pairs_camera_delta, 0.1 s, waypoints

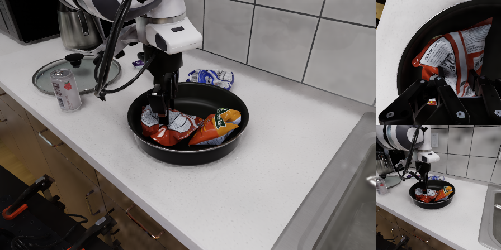R -46 -24 610, 0 80 60, 23 -58 78, 38. Camera 423, 0 -80 -60

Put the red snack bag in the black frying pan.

position x=+0 y=+12 z=+8 rotation rx=-0.2 ry=+0.3 rz=+0.3 grip=+1
